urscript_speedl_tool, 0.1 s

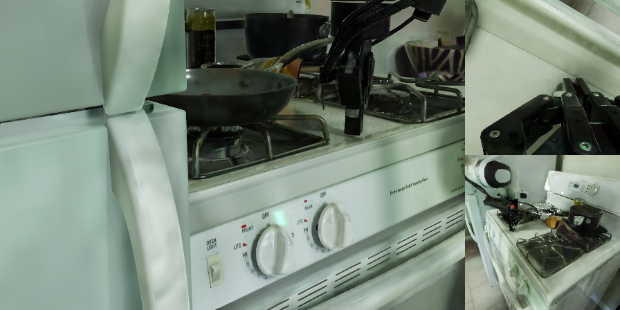R 164 178 701, 1 100 -1, -39 0 -92, 9. Camera 194, 0 30 95, 100 0 0

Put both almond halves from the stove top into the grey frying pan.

speedl(in_tool([-0.011, 0.007, -0.158, 0.00, 0.00, 0.00]), a=5)
rq_move(255)
